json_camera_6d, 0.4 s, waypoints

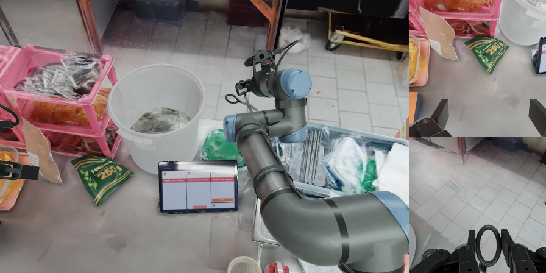R 128 -170 1249, -35 -12 93, 88 -39 28, 30. L -405 76 819, 7 16 98, 99 8 -9, 88. Camera 1121, 0 -59 -81
{"right": {"position": [0.128, -0.170, 1.249], "rotation": [-0.326, -0.914, -0.243, 0.877, -0.388, 0.284], "gripper": 0.030}, "left": {"position": [-0.405, 0.076, 0.819], "rotation": [0.092, -0.984, 0.150, 0.993, 0.080, -0.086], "gripper": 0.088}}

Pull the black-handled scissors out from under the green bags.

{"right": {"position": [0.115, -0.038, 1.153], "rotation": [-0.297, -0.954, -0.043, 0.930, -0.300, 0.212], "gripper": 0.012}, "left": {"position": [-0.405, 0.076, 0.819], "rotation": [0.092, -0.984, 0.149, 0.993, 0.080, -0.086], "gripper": 0.088}}
